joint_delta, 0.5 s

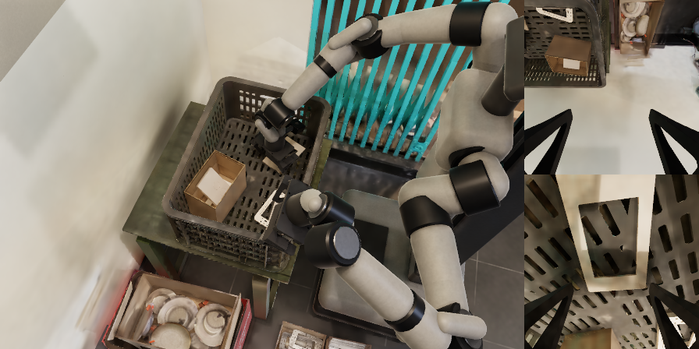R joints -65 5 -90 -61 -120 -56 13, 433 -31 572, 2 0 -100, -88 48 -1, 89. L joints 34 88 90 -120 18 -78 -92, 347 316 925, 55 -2 -84, 2 100 -1, 89. Camera 265 661 1702, 14 -49 -86, -96 -29 0

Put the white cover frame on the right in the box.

R510473474546506525516501
